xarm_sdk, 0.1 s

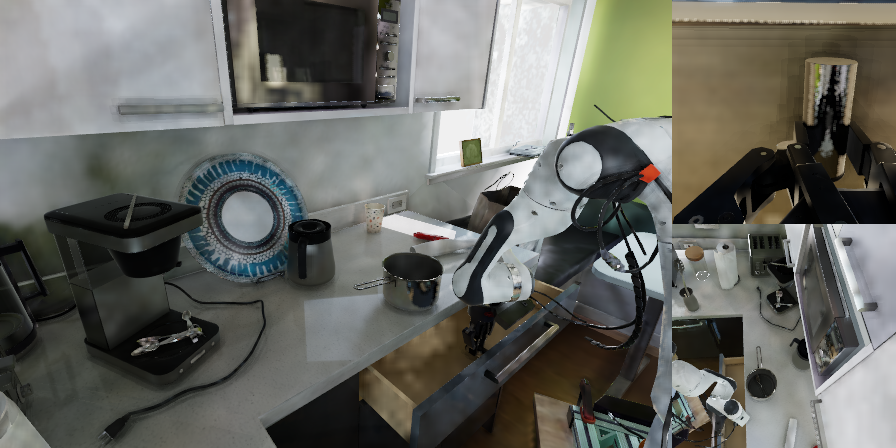R 303 -365 -140, -2 1 -100, 46 89 0, 33. Camera 323 539 561, 40 -84 -36, -90 -43 0
arm.set_servo_cartesian([302.8, -365.0, -140.4, 179.9, -1.3, 152.3])
arm.set_gripper_position(318)

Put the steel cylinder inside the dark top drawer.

arm.set_servo_cartesian([306.8, -363.6, -145.6, 180.0, -0.1, 152.9])
arm.set_gripper_position(0)
